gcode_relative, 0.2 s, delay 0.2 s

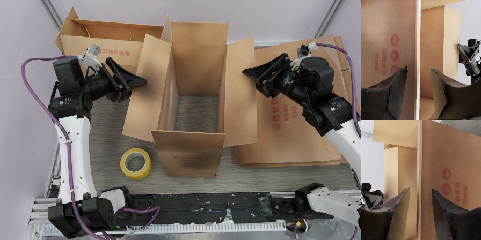R 321 -111 353, 81 49 -31, -4 -48 -87, 34. L 300 218 358, 66 -66 -35, -3 -49 87, 35. Camera -148 64 963, 47 4 -88, 0 -100 -5

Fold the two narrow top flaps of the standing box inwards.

T1 G91 G1 X-0.9 Y-19.5 Z8.3 A0.0 B0.0 C-0.2 S34.6
T2 G91 G1 X1.1 Y19.2 Z9.5 A-0.1 B0.2 C0.0 S34.7
